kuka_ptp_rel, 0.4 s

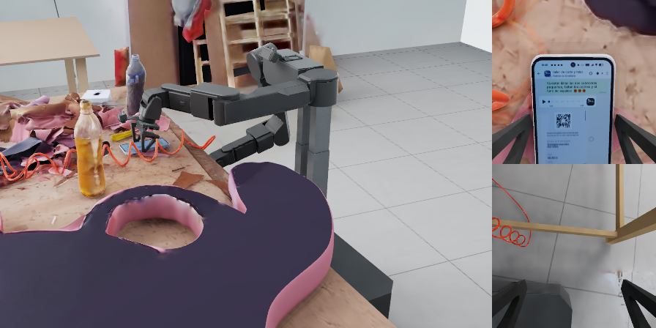R joints 16 8 1 -92 -1 1 43, 418 -254 -361, 55 -6 -83, 7 -99 12, 99. L joints 88 -1 -90 62 91 61 -68, 714 -22 21, 33 0 -94, 1 -100 1, 87. Torso joints 80. Base. Camera 1290 1914 892, -41 -80 -43, -89 46 0

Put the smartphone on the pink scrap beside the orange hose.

L: PTP_REL {A1 3.36, A2 0.00, A3 -0.26, A4 0.09, A5 0.19, A6 0.38, A7 -3.71}
L: GRIP(86.8)
